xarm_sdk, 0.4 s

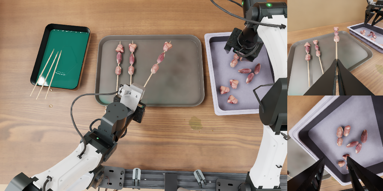R 456 -194 100, 5 2 -100, -39 -92 -3, 52. L 279 121 111, 84 -34 -42, -37 -93 3, 3. Camera 32 53 880, 29 7 -95, 11 -99 -4
right.set_servo_cartesian([456.0, -194.5, 99.6, -178.0, -2.0, -23.2])
right.set_gripper_position(463)
left.set_servo_cartesian([278.8, 121.4, 111.1, 176.0, -65.2, -17.9])
left.set_gripper_position(24)

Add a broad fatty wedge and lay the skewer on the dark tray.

right.set_servo_cartesian([459.5, -209.6, 82.5, -179.4, -2.7, -28.7])
left.set_servo_cartesian([304.7, 119.8, 87.3, 178.2, -63.8, 8.3])
left.set_gripper_position(0)
